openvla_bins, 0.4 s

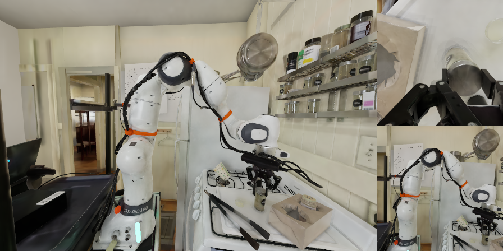R 331 301 554, -5 100 8, -64 -10 76, 44. Camera 483, 5 -100 -8

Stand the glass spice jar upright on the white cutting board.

128 127 128 128 129 128 246
